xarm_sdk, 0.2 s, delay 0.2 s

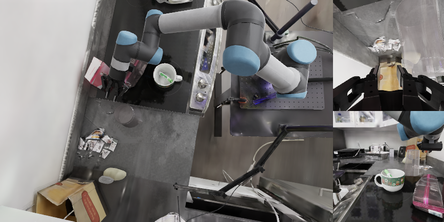R 807 325 189, 22 78 -58, -96 28 0, 31. Camera 523 440 1186, 2 -9 -100, -99 -17 0
arm.set_servo_cartesian([807.4, 325.3, 188.6, 179.7, 54.7, -106.2])
arm.set_gripper_position(309)

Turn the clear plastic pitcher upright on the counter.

arm.set_servo_cartesian([811.3, 334.3, 162.9, 179.7, 54.7, -106.8])
arm.set_gripper_position(310)
